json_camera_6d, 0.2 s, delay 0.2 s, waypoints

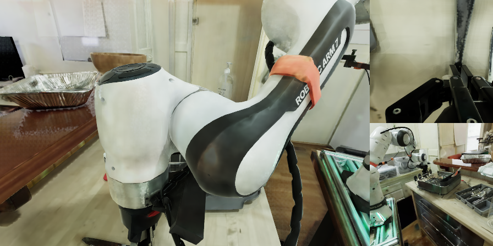R -75 249 351, -4 90 44, -16 43 -89, 11. Camera 397, 3 -90 -44
{"arm": {"position": [-0.075, 0.249, 0.351], "rotation": [0.987, 0.102, -0.127, -0.159, 0.430, -0.889], "gripper": 0.011}}

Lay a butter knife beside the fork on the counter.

{"arm": {"position": [-0.078, 0.251, 0.352], "rotation": [0.986, 0.102, -0.135, -0.167, 0.434, -0.886], "gripper": 0.000}}
